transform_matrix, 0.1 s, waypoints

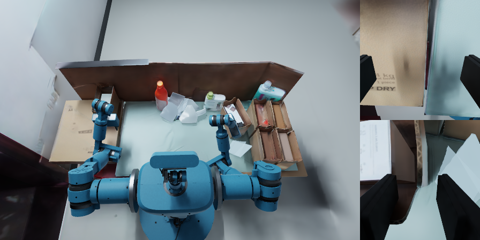R 422 -398 181, 24 -41 -88, -96 -25 -15, 31. L 461 425 158, 0 2 -100, 0 -100 -2, 72. Camera -166 -8 1396, 48 -2 -88, -3 -100 1
right matrix: 0.162 -0.957 0.242 0.422 -0.879 -0.251 -0.406 -0.398 0.449 -0.147 -0.881 0.181; gripper: 0.031
left matrix: 1.000 -0.001 -0.001 0.461 -0.001 -1.000 0.023 0.425 -0.001 -0.023 -1.000 0.158; gripper: 0.072

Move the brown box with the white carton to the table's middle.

right matrix: 0.214 -0.965 0.154 0.428 -0.866 -0.260 -0.426 -0.411 0.451 -0.042 -0.891 0.156
left matrix: 1.000 -0.001 -0.001 0.460 -0.001 -1.000 0.023 0.424 -0.001 -0.023 -1.000 0.157
